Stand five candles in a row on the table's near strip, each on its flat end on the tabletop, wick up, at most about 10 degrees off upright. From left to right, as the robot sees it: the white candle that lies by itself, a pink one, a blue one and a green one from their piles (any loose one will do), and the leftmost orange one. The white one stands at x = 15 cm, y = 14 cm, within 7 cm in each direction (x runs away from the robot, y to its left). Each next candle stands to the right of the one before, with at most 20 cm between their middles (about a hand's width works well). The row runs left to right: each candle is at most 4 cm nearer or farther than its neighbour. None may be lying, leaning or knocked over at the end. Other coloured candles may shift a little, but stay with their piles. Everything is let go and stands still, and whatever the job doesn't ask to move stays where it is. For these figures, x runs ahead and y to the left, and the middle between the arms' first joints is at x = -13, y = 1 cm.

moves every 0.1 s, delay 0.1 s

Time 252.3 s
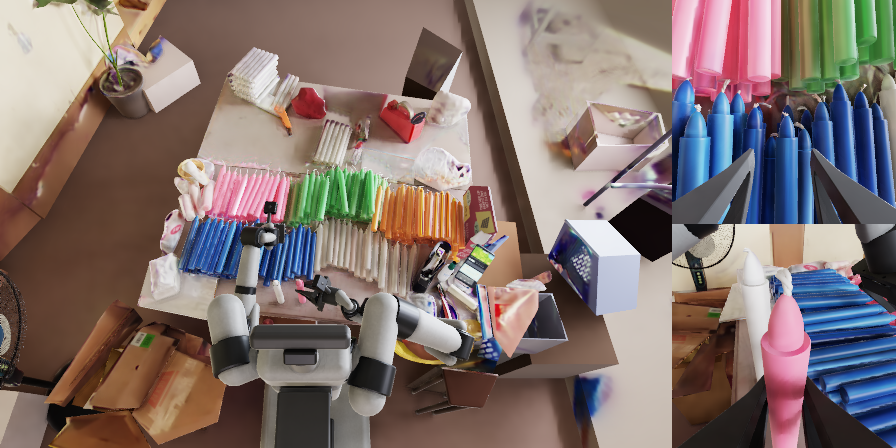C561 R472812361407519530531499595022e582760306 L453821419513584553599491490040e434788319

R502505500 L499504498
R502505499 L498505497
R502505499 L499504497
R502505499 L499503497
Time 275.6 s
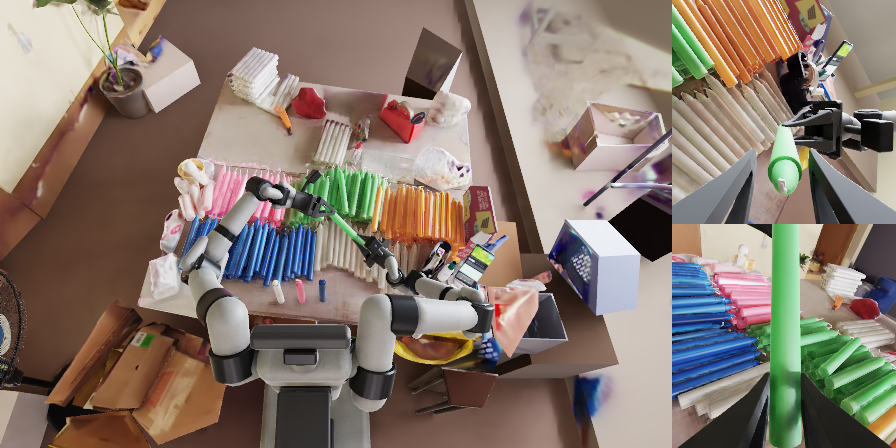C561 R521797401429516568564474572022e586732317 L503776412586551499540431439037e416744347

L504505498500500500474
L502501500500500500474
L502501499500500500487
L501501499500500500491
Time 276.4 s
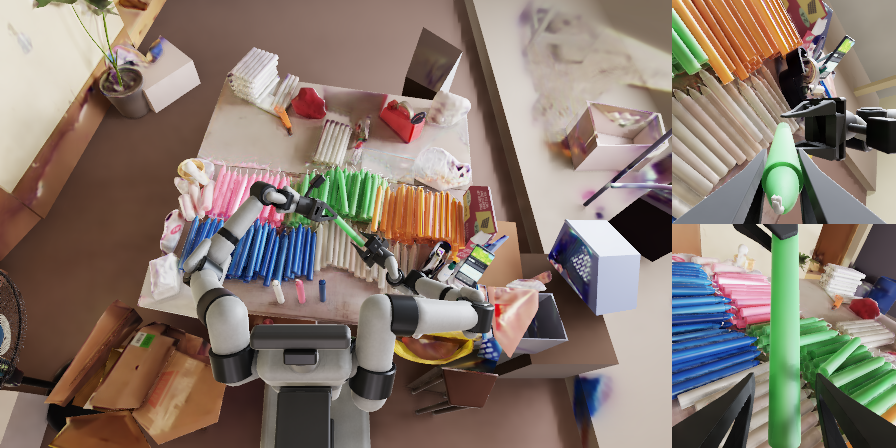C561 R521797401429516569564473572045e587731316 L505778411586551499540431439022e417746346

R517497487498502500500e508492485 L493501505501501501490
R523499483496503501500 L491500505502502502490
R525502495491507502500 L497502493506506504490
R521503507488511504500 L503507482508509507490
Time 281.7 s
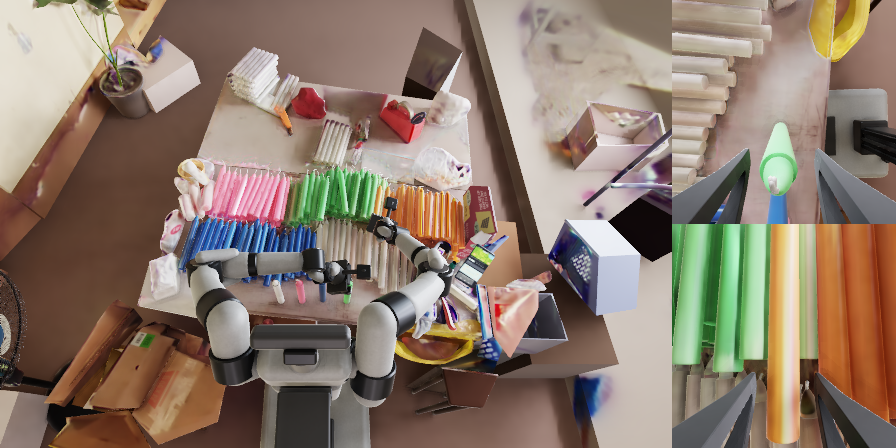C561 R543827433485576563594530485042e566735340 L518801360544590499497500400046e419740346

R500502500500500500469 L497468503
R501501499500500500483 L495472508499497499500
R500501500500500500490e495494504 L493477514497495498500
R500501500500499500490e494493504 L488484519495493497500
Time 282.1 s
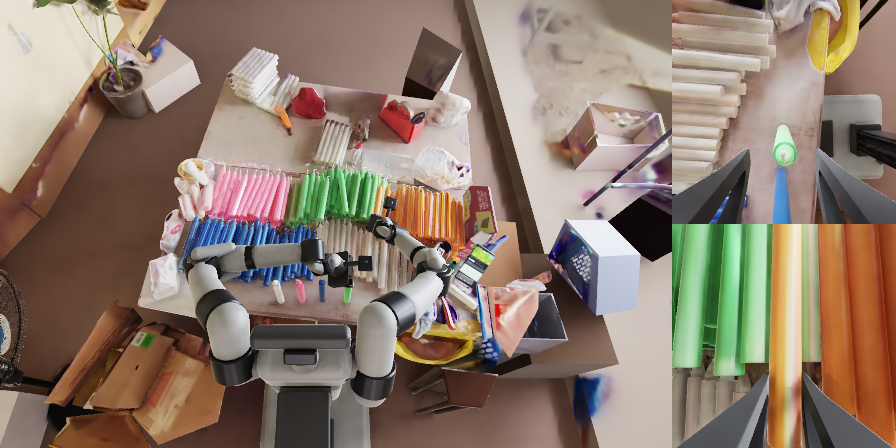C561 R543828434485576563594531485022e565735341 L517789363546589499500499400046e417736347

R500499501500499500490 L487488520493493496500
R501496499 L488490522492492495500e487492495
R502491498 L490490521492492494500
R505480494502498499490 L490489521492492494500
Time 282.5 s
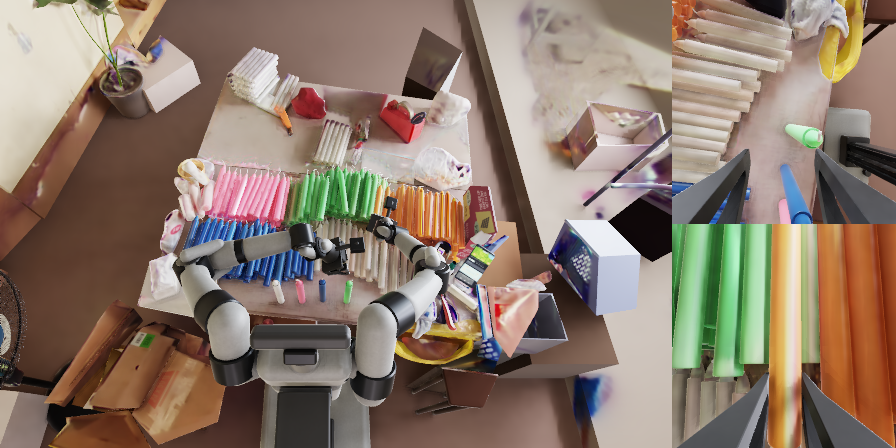C561 R543827433484576563594531486022e566732340 L513785371552585496510489401046e413735345

R507469491504496498490 L490487522492492494500
R507467485509493497490 L490490521491492494500
R507468481512490496490 L490489521492492494500
R500478480513487495490e511474484 L490489521492492494500
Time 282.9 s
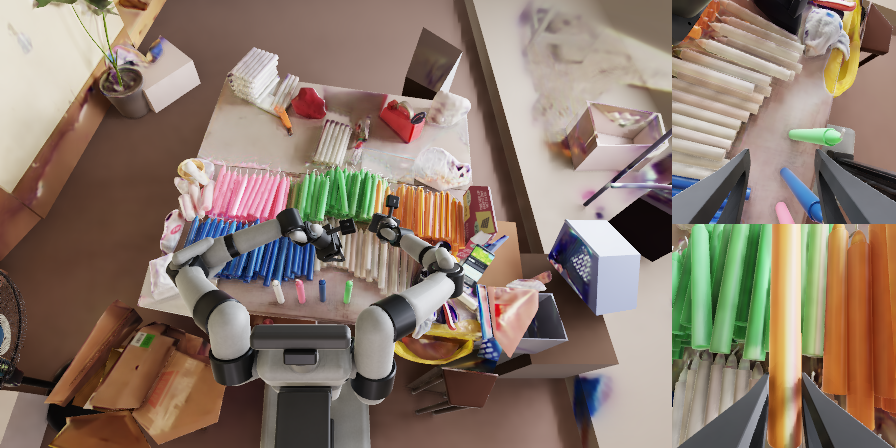C561 R543815428479569569596529499022e572725335 L509781381560580494520478405046e410734344

R497483484513488495490e506480489 L491489520492493494500
R492485486514487496490 L491489520492492494500
R488486487514486497490 L491488520492492494500
R492489485513487496490 L491488521492492494500
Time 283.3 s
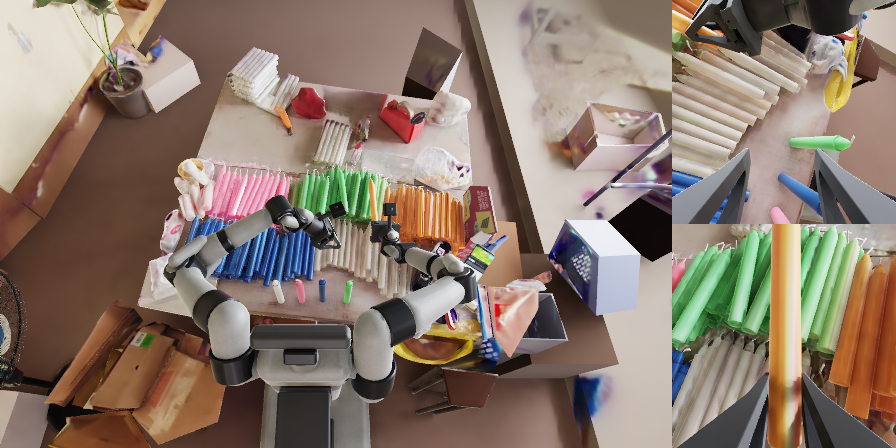C561 R539809422469556577595521522022e576719330 L506777389567574493528466410046e409734344

R494493482513487495490 L491488521492493494500
R492491483513487496490 L492487520492493493500
R490491483512487496490 L492487520492493493500
R490493482512487496490 L492487519492493493500
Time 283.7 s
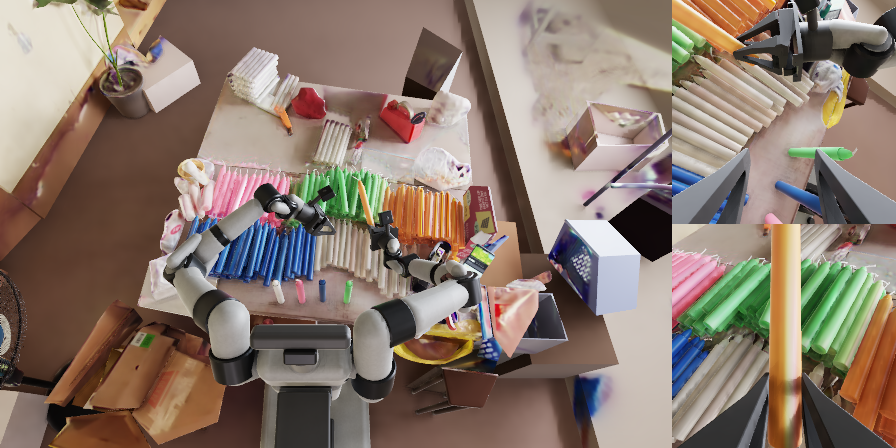C561 R535805416458543580590509542022e577719328 L502773399574567495535455418046e409734344

R490493482513486496490 L492488519492493494500
R492492483513487496490 L492487519491493494500
R493495482512487495490 L493487518491493494500
R495495484512488495490 L494486518492493493500
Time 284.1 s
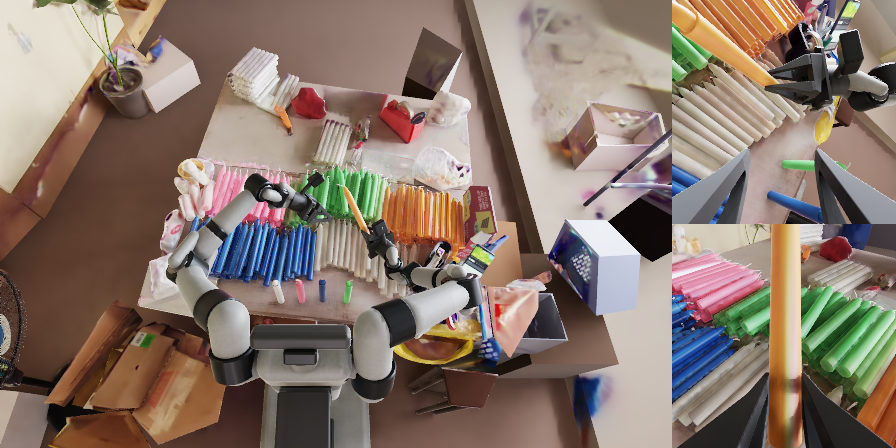C561 R529800409444530577580495560022e577720327 L498770408580560497540444428046e411735345

R496495486510490496490 L495486516494494494500
R496498489507492497490 L496488511495496496500
R497499490506493497490 L497490508496498497500
R499499491505494497490 L498489508497498497500
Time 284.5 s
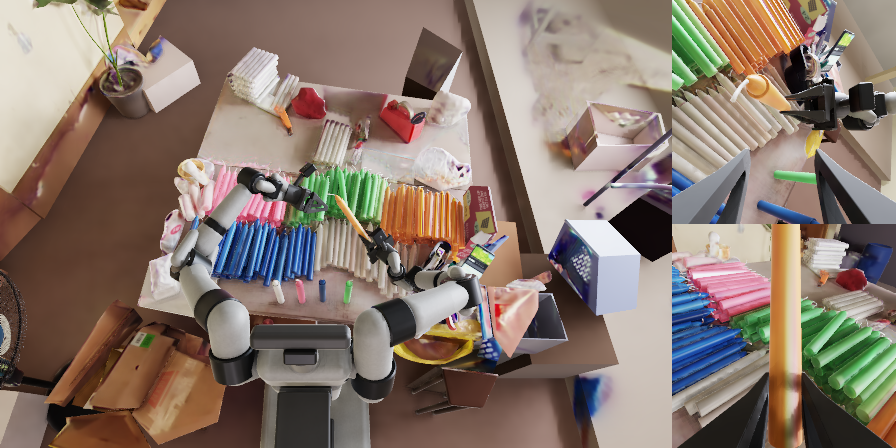C561 R526798405436522574572483567022e577721327 L496767414583555499541436435046e412735347

R499500492504495498490 L497489507497498497500
R500500494504496498490 L498491505497498497500
R500500494503496498490 L499492504497499497500
R500501494501497498490 L500492502
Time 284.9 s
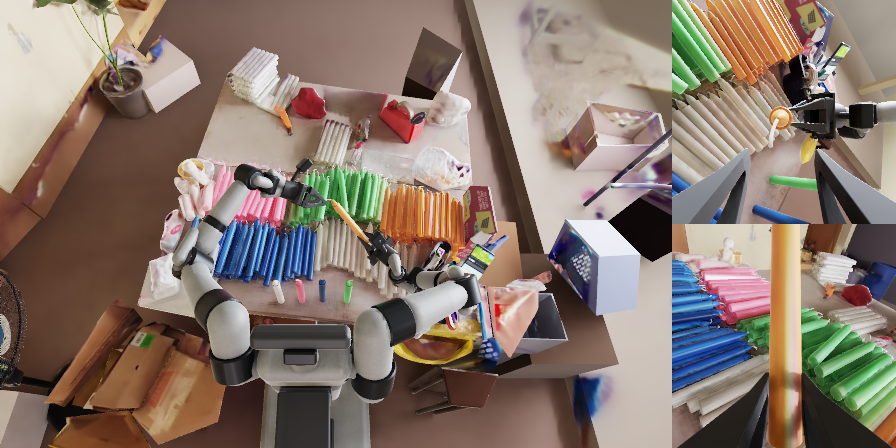C561 R525797403432519571567478570022e577721328 L494765417585553500541433438046e413734347

R500501495501497498490 L499492502499499498500
R500500495502497499490 L499491503499499498500
R500499496503497499490e503502497 L498493504498498499500e501491501
R502501496502498498490e504502496 L498495502e500491501
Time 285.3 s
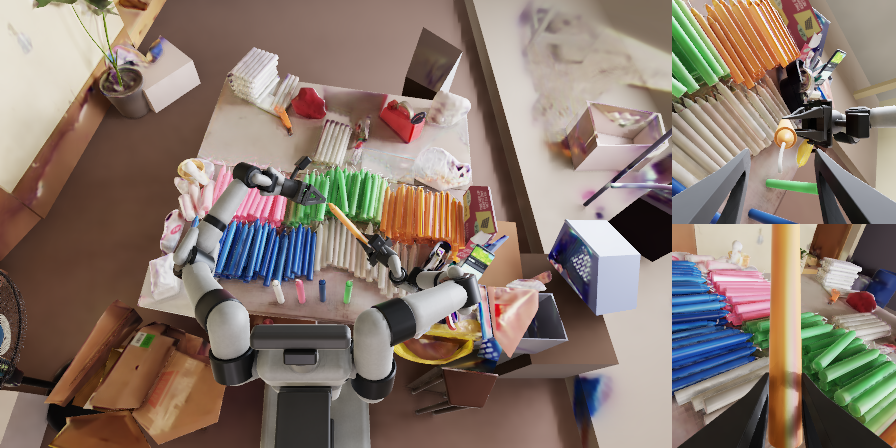C561 R523796401429517568564474572022e577721328 L494764418586551500541431441046e414734348

R505503497 L500493501
R503503497 L500494501
R501503497 L500496501
R502503497 L499496501
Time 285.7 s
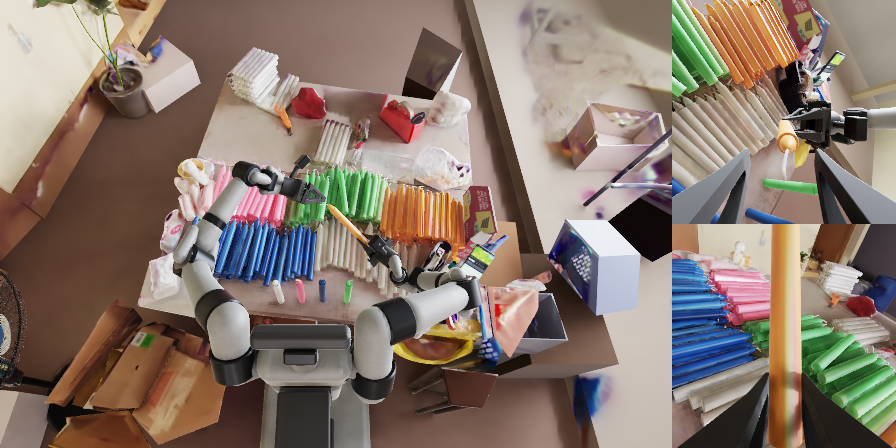C561 R524796401430517569564473572022e578722327 L494763418586551500541431441046e414732348

R502503497 L499496501
R502502498 L500496501
L500498500
hold
hold
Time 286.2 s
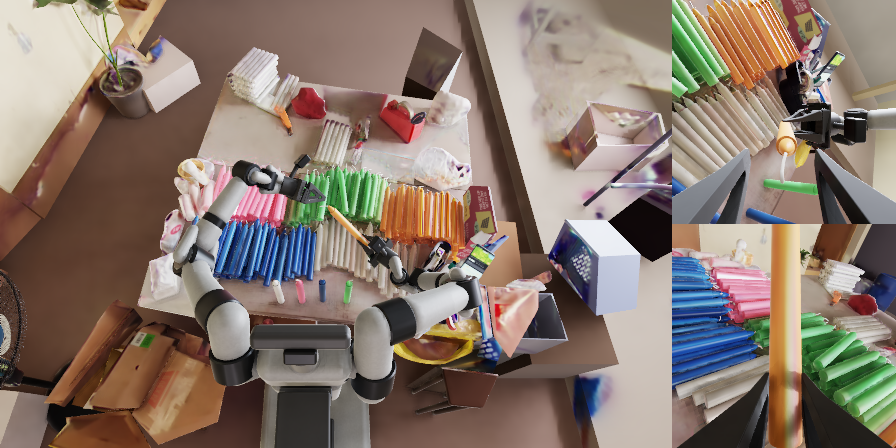C561 R525797401429518568563473572022e578722327 L494763419586551501542431441046e414732348

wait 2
L506504496
L511509493
L517519490500501500500
L521528486
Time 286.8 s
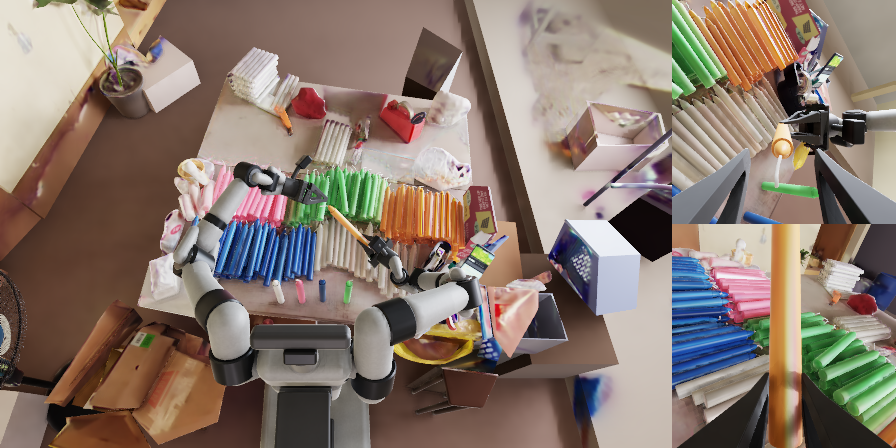C561 R525797401430518569564473572022e578722327 L497765417586551501541431441046e414734348

L516520489
L514515491500501500491
L515516493501501501491
Re505503495 L513514493501501501495
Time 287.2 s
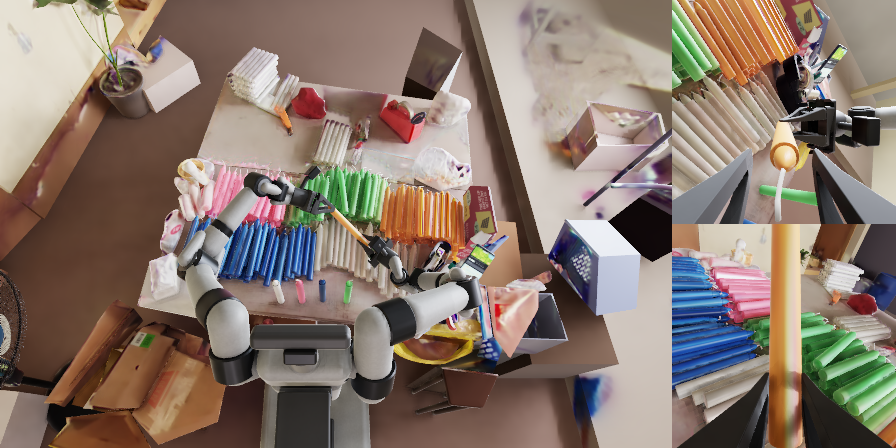C561 R525797401430518569564473572022e578722327 L503771413586550499540430440037e415738348

Re505503495 L510513493
R501502499 L504507499501499500474
R500502498 L502504500501499500474
L501503499500500501487
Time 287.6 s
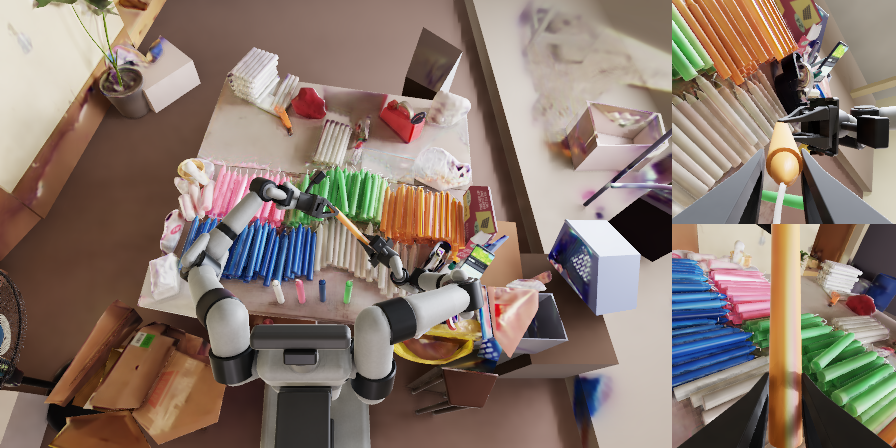C561 R525797401430518569564473572022e579722326 L506774412587550499539430440024e416740347

L500503500501500501491
R499501499500499500525 L500503500501500501491
R499501499500499500525 L500503500500500501491
R504499496500500500518 L497502503
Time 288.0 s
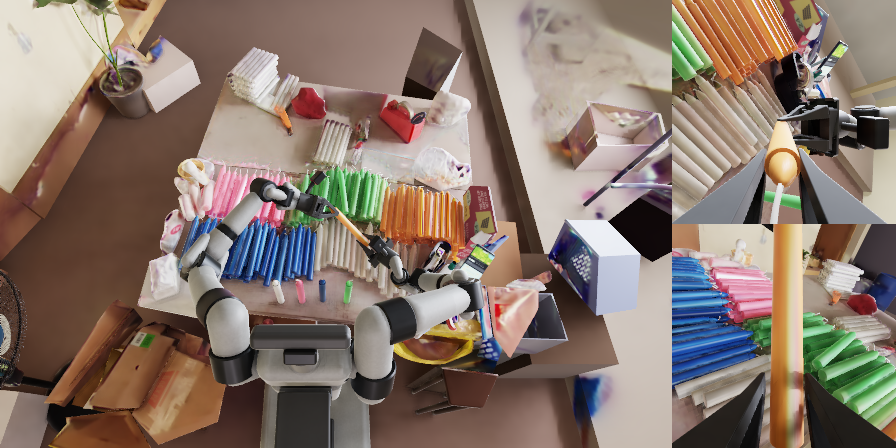C561 R525797400429518568563473573044e579722325 L506775411586550498539430440022e416741347

R509497493 L495502505
R519495487 L495502504502502501490
R524492483e513493480 L496501501503504502490
R524493489e512494482 L506504488506507505490
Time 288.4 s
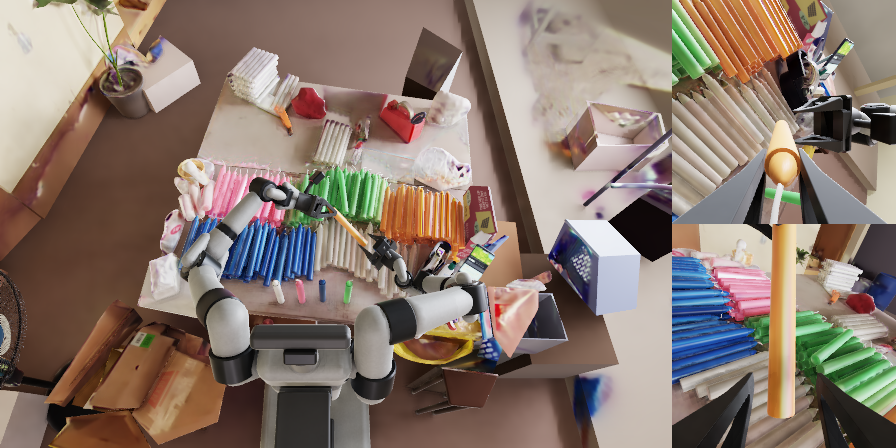C561 R530795396429519568563473573046e581721323 L504776412585552498540433438022e417740348

R522494498 L515508477509510508490
R512496501 L514505481507508505490
R512495506 L514503485508506504490
R515495507 L516505482510507506490
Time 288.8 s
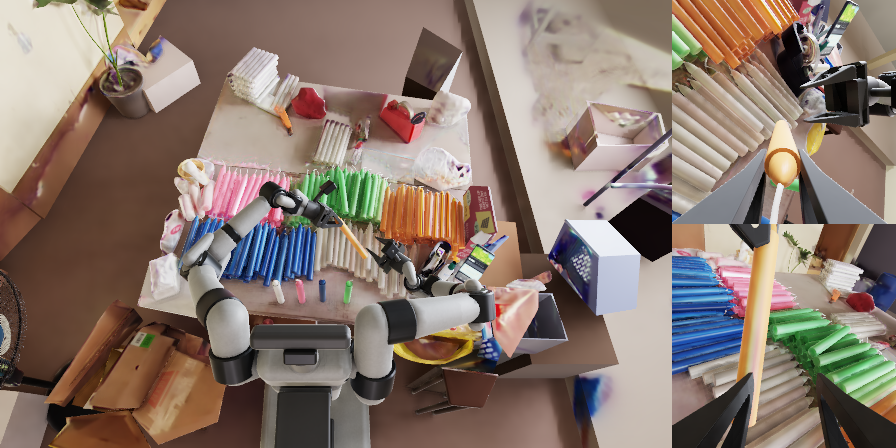C561 R534794395428519567562474574046e583719319 L510779405580559495538443427022e417740348

R515494507 L516507478508508506490
R515495506 L517507479508509506490
R515494507 L518506479510509507490
R515494507 L518503480508508506490
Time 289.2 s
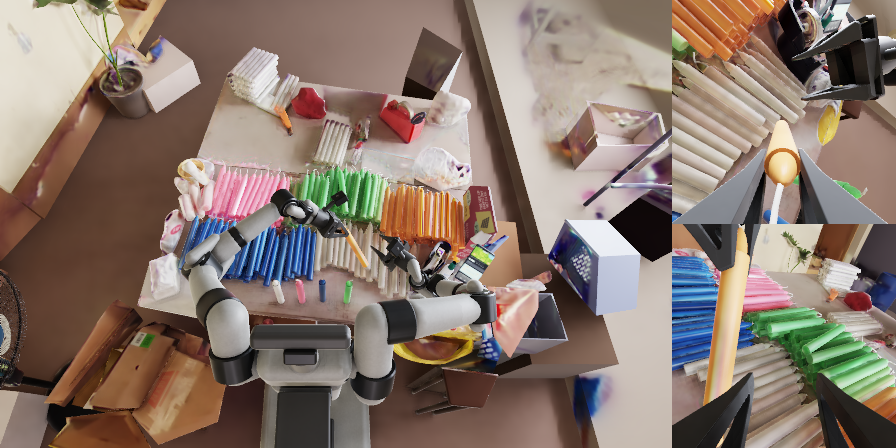C561 R539793397428519567562474574046e584719318 L516784395573568492533455417022e418740348

R515495506 L519504478508509506490
R516495507 L518507478510509507490
R515495507 L517505478508509506490
R514495506 L517506477508509506490
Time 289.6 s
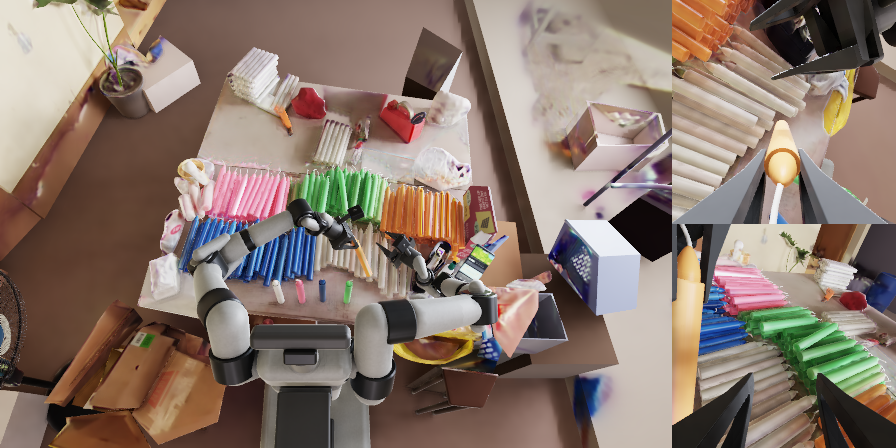C561 R543791399429519567562474574046e584718317 L524787385566574491525466409022e422740349

R515494506 L517508477510509508490
R515494506 L516506478508508507490
R516494507 L515507477508509506490
R516495507 L512511477510510508490
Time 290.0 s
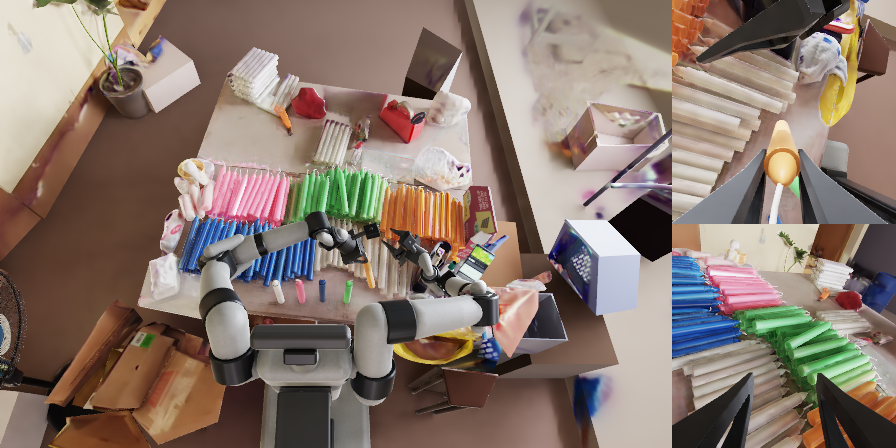C561 R547790400428519567562474574046e585718317 L531790377558581493517480404022e428740351

R514495506 L508510481508508507490
R514495505 L510508479508509506490
R514495505 L508510483509508506490
R515494506 L508511480508508506490
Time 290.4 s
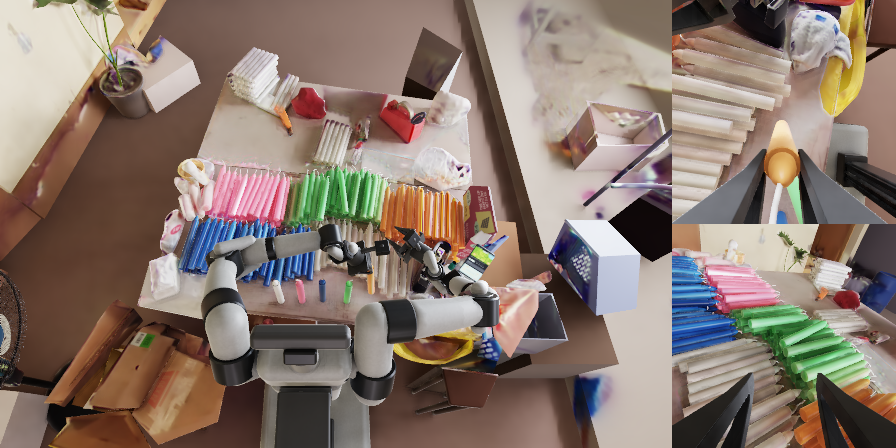C561 R550789402428519567562474574046e585718317 L534795369551586496508490401022e432739352

R510495504 L505505488504505504490
R509497504 L503505495504503503490
R510496504 L501509496504502503490
R511495505 L501511495503502503490
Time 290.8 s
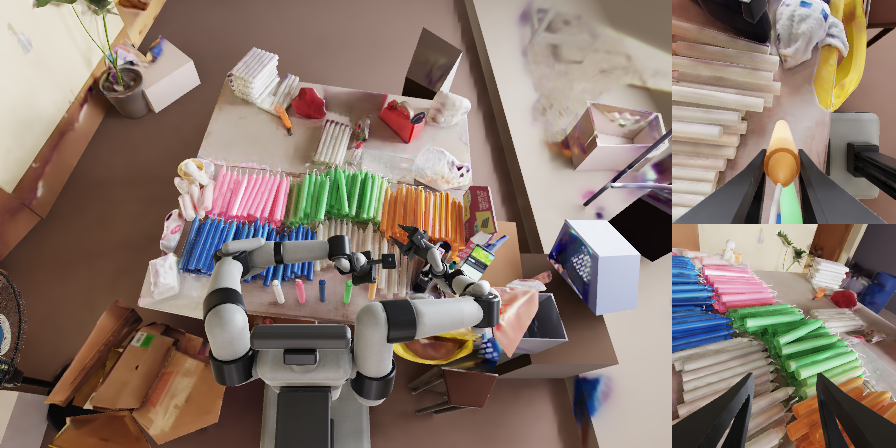C561 R553788403428519567562474574046e585718316 L536798363546589498501497400022e436740352

R509496504 L501509496502502502490
R509497503 L501507498502501502490
R508497502 L501506498502501501490
R507497503 L500506499
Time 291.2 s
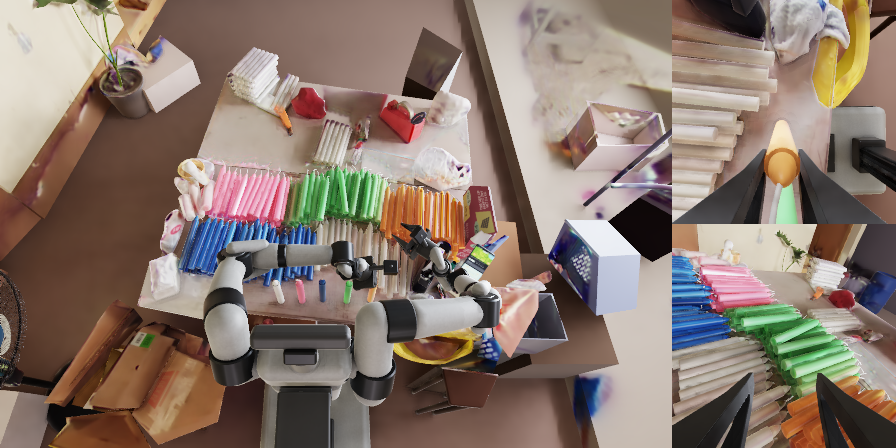C561 R555788404428519567562474574046e585718316 L537801361544590499498500400022e438740352

R507496503 L499506500
R507497503 L500506501
R507497503 L501506502
R507497503 L500505502
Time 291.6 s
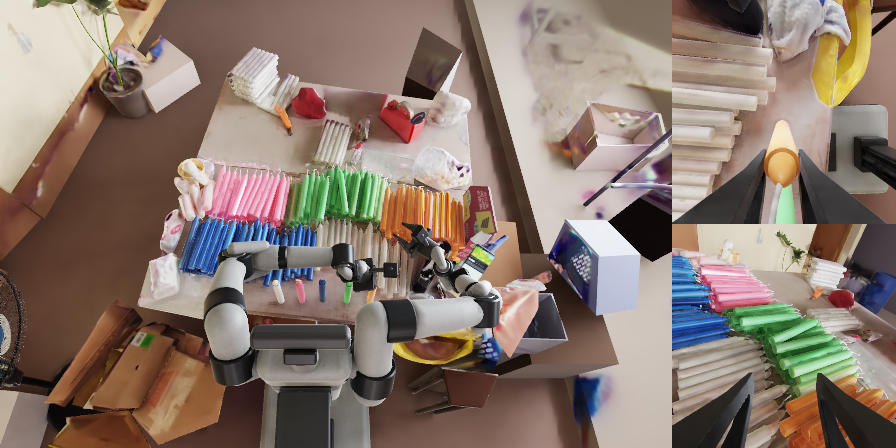C561 R556787404428519567562474574046e585718316 L537803361544590499498500400022e438741352

R505497502 L499505501
R505497502 L499505501
R505497502 L499505501
R505497502 L498505501
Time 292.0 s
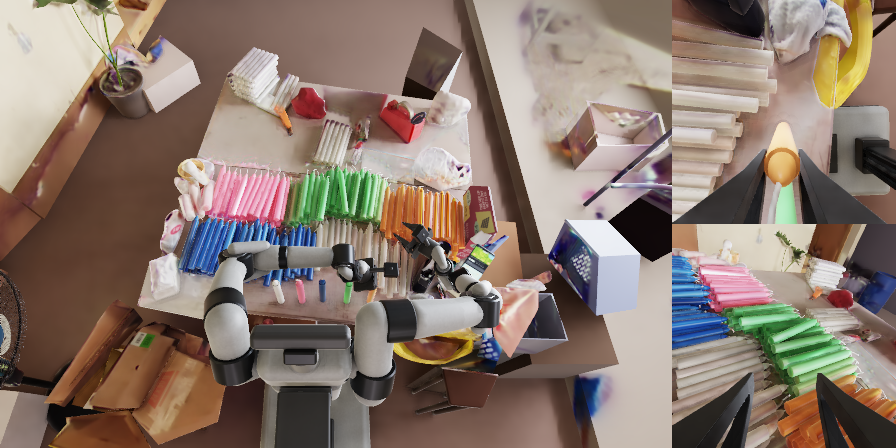C561 R557787405429519567563474573046e585718316 L537803361544590500498501400022e439741352

R503498501 L498505501
L498505501
L498505501
L499505500
L499503500500500501527
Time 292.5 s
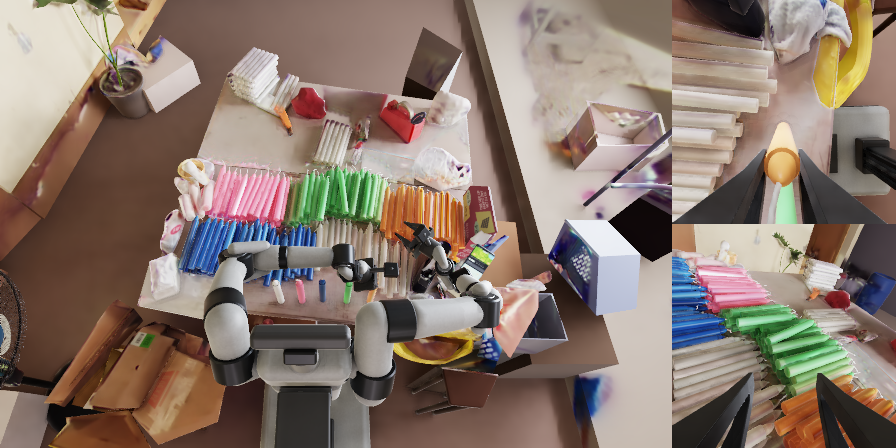C561 R557786405429518568563474573046e585718316 L537803361544590500498501400022e439741352

L498501501500500501527
L498500501500500501519
hold
L499493501
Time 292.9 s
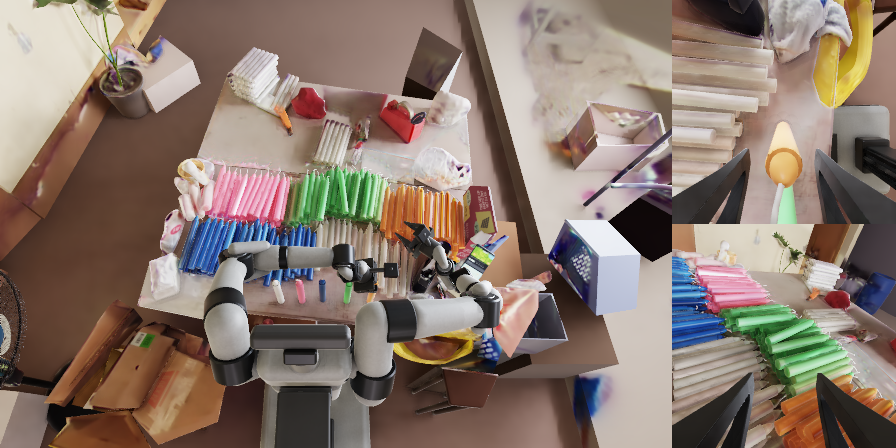C561 R557786405429518568563474573046e585718316 L537803361544590500498500400046e439741352

L499486501
L498469502
L498456504
L496451510
